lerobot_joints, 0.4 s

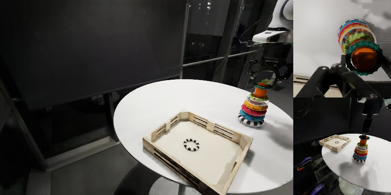R joints -18 6 3 -127 -1 132 -124, 518 -133 193, -1 1 -100, -93 -38 0, 63. Camera 283 556 444, 77 -42 -47, -50 -87 -4
{"j1.pos": -17.5, "j2.pos": 6.0, "j3.pos": 3.1, "j4.pos": -127.0, "j5.pos": -1.3, "j6.pos": 132.1, "j7.pos": -124.5, "grip.pos": 72}

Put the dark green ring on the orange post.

{"j1.pos": -17.5, "j2.pos": 7.9, "j3.pos": 3.0, "j4.pos": -128.4, "j5.pos": -1.7, "j6.pos": 135.8, "j7.pos": -124.1, "grip.pos": 47}
